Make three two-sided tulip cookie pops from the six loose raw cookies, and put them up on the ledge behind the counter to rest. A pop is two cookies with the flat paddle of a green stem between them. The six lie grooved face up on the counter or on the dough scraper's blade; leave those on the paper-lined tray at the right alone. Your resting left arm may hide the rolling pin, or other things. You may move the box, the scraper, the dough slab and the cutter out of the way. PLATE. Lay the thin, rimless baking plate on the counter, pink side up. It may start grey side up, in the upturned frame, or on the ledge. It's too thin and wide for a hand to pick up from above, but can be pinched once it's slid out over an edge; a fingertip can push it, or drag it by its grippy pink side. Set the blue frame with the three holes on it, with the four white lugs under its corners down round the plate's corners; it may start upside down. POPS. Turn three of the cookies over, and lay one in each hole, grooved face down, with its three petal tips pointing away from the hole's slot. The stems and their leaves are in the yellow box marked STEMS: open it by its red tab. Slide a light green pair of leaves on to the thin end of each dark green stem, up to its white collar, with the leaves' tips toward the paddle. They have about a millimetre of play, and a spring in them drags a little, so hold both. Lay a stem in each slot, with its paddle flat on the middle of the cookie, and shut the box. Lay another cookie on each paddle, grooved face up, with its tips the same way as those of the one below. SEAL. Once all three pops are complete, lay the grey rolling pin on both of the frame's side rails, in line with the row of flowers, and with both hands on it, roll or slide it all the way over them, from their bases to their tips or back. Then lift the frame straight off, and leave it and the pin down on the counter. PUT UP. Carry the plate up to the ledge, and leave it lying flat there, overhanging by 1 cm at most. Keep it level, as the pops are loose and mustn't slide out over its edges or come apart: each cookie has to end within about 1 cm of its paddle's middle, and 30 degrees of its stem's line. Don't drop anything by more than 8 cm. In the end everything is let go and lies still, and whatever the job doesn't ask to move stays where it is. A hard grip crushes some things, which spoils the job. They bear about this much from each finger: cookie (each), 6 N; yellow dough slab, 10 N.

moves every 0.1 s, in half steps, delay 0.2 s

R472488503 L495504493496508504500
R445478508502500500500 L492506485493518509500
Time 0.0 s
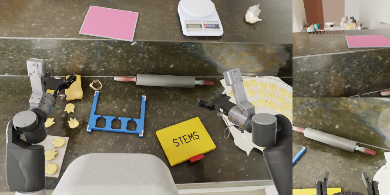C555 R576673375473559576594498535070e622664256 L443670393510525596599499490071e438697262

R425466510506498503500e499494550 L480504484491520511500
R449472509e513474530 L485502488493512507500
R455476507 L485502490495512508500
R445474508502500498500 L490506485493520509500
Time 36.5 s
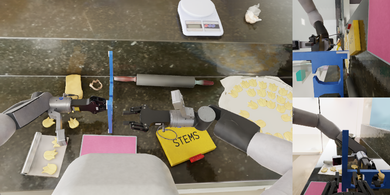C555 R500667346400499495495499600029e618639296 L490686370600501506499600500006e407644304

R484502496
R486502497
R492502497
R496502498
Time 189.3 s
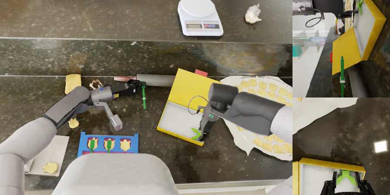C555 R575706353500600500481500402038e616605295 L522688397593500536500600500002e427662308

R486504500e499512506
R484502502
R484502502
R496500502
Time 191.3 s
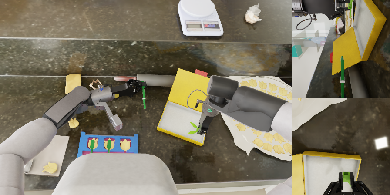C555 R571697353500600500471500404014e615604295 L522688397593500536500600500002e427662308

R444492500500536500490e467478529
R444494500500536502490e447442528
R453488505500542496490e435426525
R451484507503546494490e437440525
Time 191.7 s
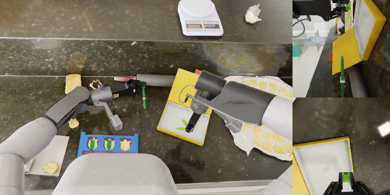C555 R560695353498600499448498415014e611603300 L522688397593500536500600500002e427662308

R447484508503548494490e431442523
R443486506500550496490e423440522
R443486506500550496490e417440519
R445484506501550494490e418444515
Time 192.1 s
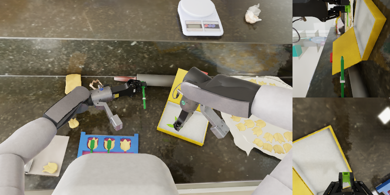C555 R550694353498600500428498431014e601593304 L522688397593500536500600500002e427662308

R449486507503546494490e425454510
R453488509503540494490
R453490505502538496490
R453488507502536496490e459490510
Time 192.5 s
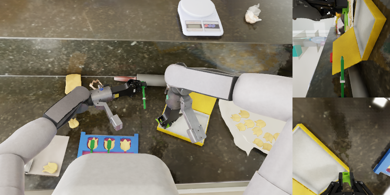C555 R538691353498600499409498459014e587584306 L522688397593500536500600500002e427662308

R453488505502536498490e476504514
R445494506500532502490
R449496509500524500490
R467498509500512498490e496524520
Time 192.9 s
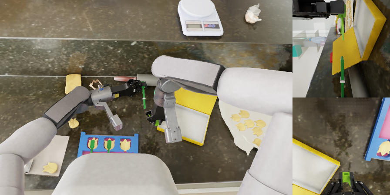C555 R529689354499600500401499486014e579582308 L522688397593500536500600500002e427662308

R476500516e513538528
R474502521
R476502522
R485502512e510530519
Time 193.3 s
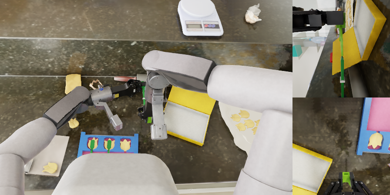C555 R522688356501600501400501494014e576585312 L522688397593500536500600500002e427662308

R493502511e520536518
R493502511
R495502513
R497502514
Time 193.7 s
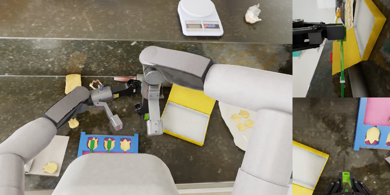C555 R520688360501600500400501494014e577590315 L522688397593500536500600500002e427662308

R497502514
R497500514e503518508
R497500512e505516509
R496502504
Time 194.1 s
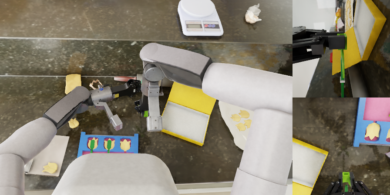C555 R520689363500600500400500494014e576591316 L522688397593500536500600500002e427662308

hold
hold
hold
R498500504504500500490
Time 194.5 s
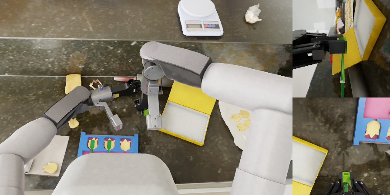C555 R520689364500600500400500494014e576593317 L522688397593500536500600500002e427662308

R497502508506500501490
R497500508
R497498508
R497498508
R497500506
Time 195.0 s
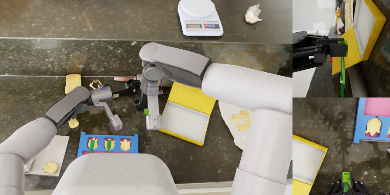C555 R520689365500600503400500494014e577593317 L522688397593500536500600500002e427662308

R499502510
R499502512
R497500512
R499500514
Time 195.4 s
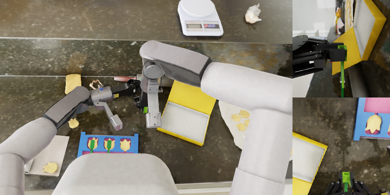C555 R519689367500600503400500494014e576594317 L522688397593500536500600500002e427662308

R499500514
R499500512
R499500512
R499502514
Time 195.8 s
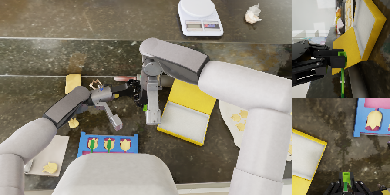C555 R519689369500600503400500494014e575595318 L522688397593500536500600500002e427662308

R499502514
R499500512
R499500514
R499500512
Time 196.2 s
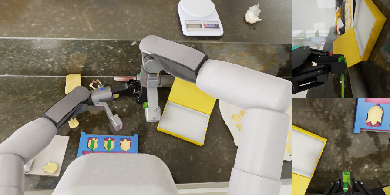C555 R519689372500600503400500494014e573596319 L522688397593500536500600500002e427662308

R499502512
R499502514
R499500514
R499500512
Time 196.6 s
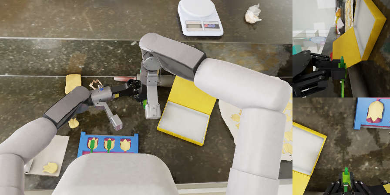C555 R519689374500600503400500494014e572597320 L522688397593500536500600500002e427662308

R499500514
R499502512
R499500510
R500500500 L504498496
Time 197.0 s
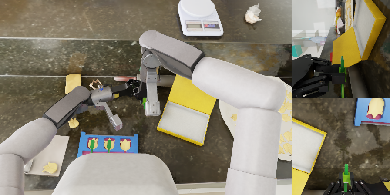C555 R519689376500600502400500494014e570598321 L522688398593500536500600500002e427662308

R500500500500500500490 L505498494
L505498494
L504498496
L504498498
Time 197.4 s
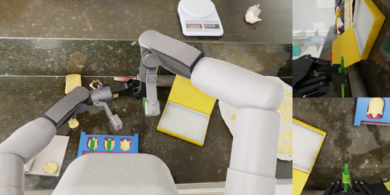C555 R518689376500600502400500493014e570598321 L522688398593500536499600500002e427662308

L502498498
L502498498500500498529
L502498498500500498529
L500504500498500500522
L496504504500498502505
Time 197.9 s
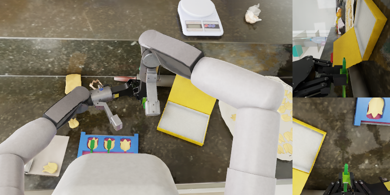C555 R518689377500600502400500494014e570598321 L522687397593499535501600500016e427662308

L498502504
L498500502
L496502502
R503502470 L496502502
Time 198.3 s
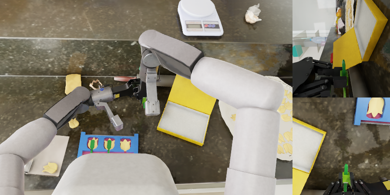C555 R518689377500600502400500494014e570598321 L523687397593500536500600500029e427662308

R504506440
R508504424
R507500450
R505504450
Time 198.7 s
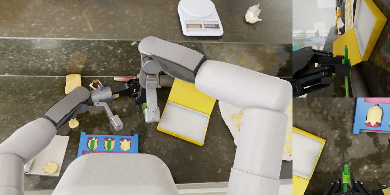C555 R519690370499600502400500494014e574596319 L522687397593500536500600500029e426662308

R502512440
R502516426
R503510450e525502493
R501510450e525504493
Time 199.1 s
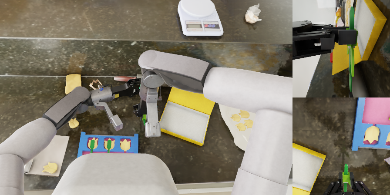C555 R519692358499600503400499494014e579593316 L522688397593500536500600500029e426662308

R497514435
R498518421
R499508450
R501508450
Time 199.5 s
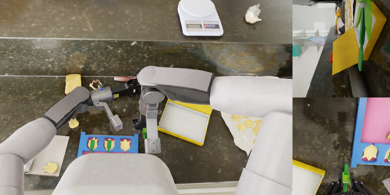C555 R519695347500600502400500494014e583593315 L522688397593500536500600500029e426662308

R498512439
R500516424
R501510450e512506497
R487512454e497508506
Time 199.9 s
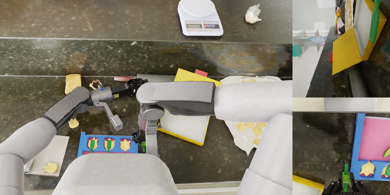C555 R518697335500600503400500494014e585592313 L522688397593500536500600500029e426662308

R469516448500504500490
R468518442
R466514462498502500490
R464512478
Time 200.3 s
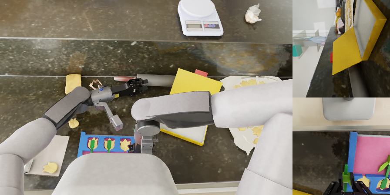C555 R515700326500600503400500496014e583592314 L522688397593500536500600500029e426662308

R465510488500502500490
R473508491
R479504492500502500490
R483504494
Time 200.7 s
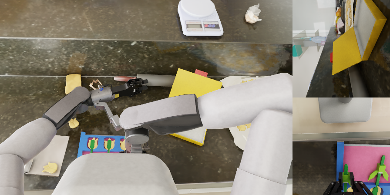C555 R508702322500600503400500498014e577593317 L522688397593500536500600500029e426662308

R485504494
R485504494500502500490
R485502494
R485502494
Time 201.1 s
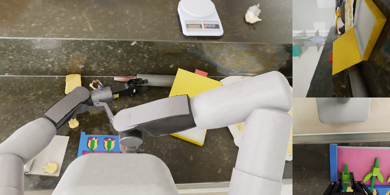C555 R505703321500600503400500499014e573594318 L522688397593500536500600500029e426662308

R490502497
R496502498
hold
hold
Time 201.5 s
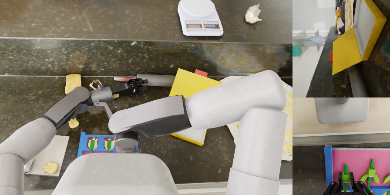C555 R503704320500600503400500500014e571594319 L522688397593500536500600500029e425662307

hold
R498506498498502500490 L477502487493498513500
R498512496 L452502475485498529500
R500516496 L435490469484498535500
R504516498 L437484467484498535500
R502512498 L439488465484498533500
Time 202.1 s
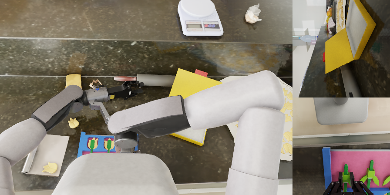C555 R502705320500600502400500501014e570595319 L516690394592516537486599492029e417659304

R500508500 L439492467486498533500
R500506500 L439494467484496535500
R504506500 L441490468484496535500
R504504500500500500514 L441492468486498535500
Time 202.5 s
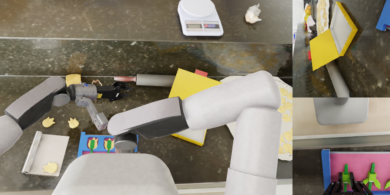C555 R502707319500600502400500501014e569596320 L503689387583542535463590479029e404649299

R504502500500500500507 L439496469484498535500
R502502500500500500506 L439500471484498535516
L439502471484498535516
L439508471484496535510e492480497
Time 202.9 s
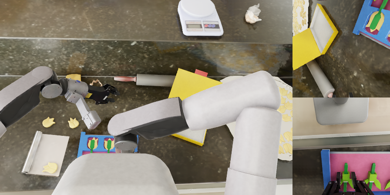C555 R502707320500600502400500501022e569596320 L491690381569566530442575468032e398641296

L438510473484496535500e496484500
R506470503 L444512474484496533500
R507440507500496500500 L444514476484498533500
R501448510 L465510484490500519500
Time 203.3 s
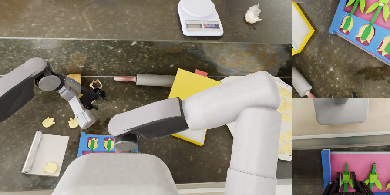C555 R503707319500600502400500501022e570596320 L477693375548585522426553458044e396636296

R515466530506490503540 L471508489492498517500
R536474544508482501540 L462514482489498523500e503464508
R541474551508484501534 L464512482490498521500e505456511
R543476549508482501514 L459510486489498523500
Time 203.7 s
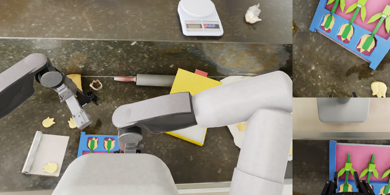C555 R505699323499600504400499494043e575592317 L468696371533593515419536453044e397633297

R544478555508480501505 L460512484489498523500
R546478557508480503500 L463514484489498523500
R530486537506490503500 L477508489493500513500e509464509
R530486537504490500500 L477508489493500513500e511456509
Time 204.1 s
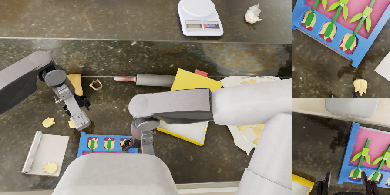C555 R514694333498600509402500478067e584591313 L460698367517598508416519449044e398627299

R537482546506482501500 L461508488492498521500
R546478559508482503500 L458512483489498525500
R530484537506490503500 L477508489493500513500
R530486539506488503500 L492502499
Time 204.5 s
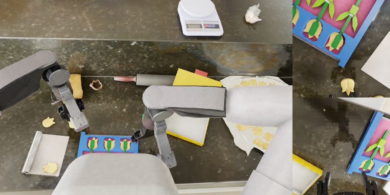C555 R521691341496599512406500467067e591592310 L453701364504600502415505448044e400621300

R539482548506480501500 Le510466503
R548478557508482501500 Le512458503
R528486535506490503500e531524491 L496496502
R526486535504488502500e531528491
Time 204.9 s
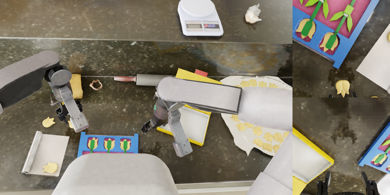C555 R529688350494598516411502455067e598595307 L452702363501600499415501448044e402618302

R537484546506480503500
R546480557508482503500 Le516456504
R529488533504490502500 Le520450504
R526488535504488502500 L492496503
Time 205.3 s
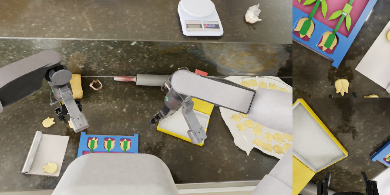C555 R536685359491598520417504444067e605600305 L452702363501600499415501448044e402615302

R535484546506482503500
R546480555506482505500e514498485 Le516466502
R529488533502490504500e501474488 Le520460502
R536482538506488501500 L494496503
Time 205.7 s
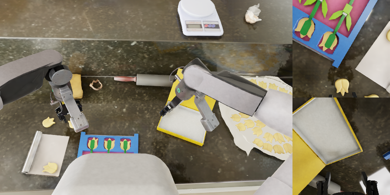C555 R543683368487597522424505435067e610606303 L452701363501600499415500448044e404610302

R543478551508482499500
R546480555506480503500e501484490
R528486535504488502500e493470491
R536482538506490499500 Le512480501
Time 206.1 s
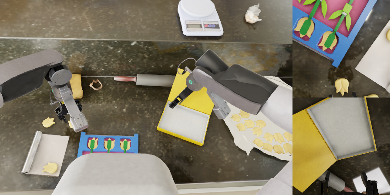C555 R550680376483596524433507426067e610604301 L451701363500600500415500448044e406606302

R539478548508482501500 Le510482501
R552476558510480501500
R534484538506490501500
R534486538506490501500
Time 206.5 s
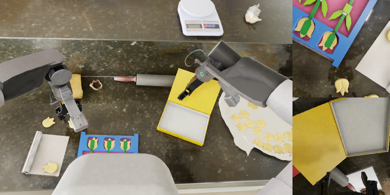C555 R557677384479594525443509419067e609600301 L451701363500600500415500448044e407604303

R537486548506482501500
R548486555506482499500
R534492538504488498500e500524514
R529496531504492500500e505530513
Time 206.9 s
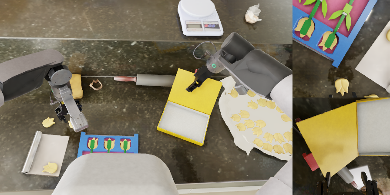C555 R564674393475593527452512413067e607599302 L451701363501600500415500448044e407604303

R519496528504492504500
R523498529504492502500
R518496524504494500500
R516498520502496500500
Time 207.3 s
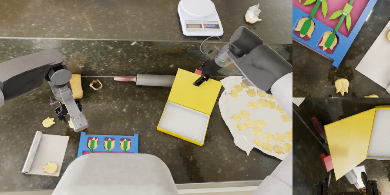C555 R570673399473592527459515410067e607602304 L451701363501600500415500448044e407604303

R512498515502496500500
R511500513502496500500
R511500511
R511500513502496500500
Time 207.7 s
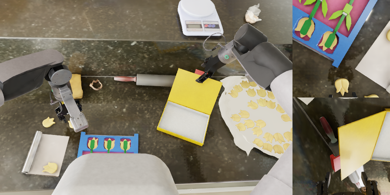C555 R573672403471592528463516409067e605603306 L451701363501600500415500448044e407604303

R509498513
R507498509
R502498504
hold
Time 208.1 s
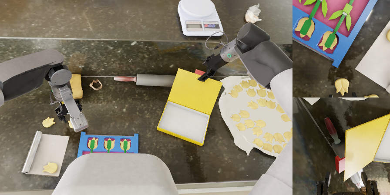C555 R575672405470591528465517408067e604604307 L451701363501600500415500448044e407604303

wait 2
R502530502500498498500 L505516492500506500500
R504560502 L508532485500512502500
R494542477494498499490 L508538481500512502500
R487506456490500499490 L508534485500508500500
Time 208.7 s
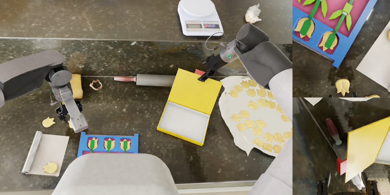C555 R575675406471591529465518408067e604605308 L452703363501600500413501450044e408604303

R481470448492500497486 L503524490
R477466435488498499490 L499516494
R477470437488498499493 L498510498
R480468446492500499500 L498508498
